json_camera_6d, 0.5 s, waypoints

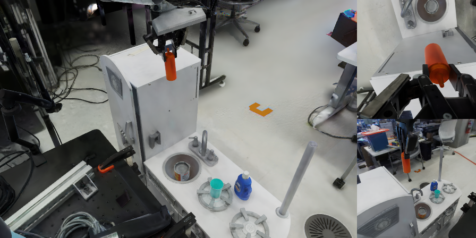R -29 -199 854, 6 63 77, -90 37 -23, 33. Camera 913, 0 -75 -66
{"arm": {"position": [-0.029, -0.199, 0.854], "rotation": [0.436, 0.682, -0.587, -0.898, 0.373, -0.234], "gripper": 0.033}}

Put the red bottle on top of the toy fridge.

{"arm": {"position": [-0.150, -0.285, 0.926], "rotation": [0.280, 0.713, -0.642, -0.960, 0.206, -0.190], "gripper": 0.000}}
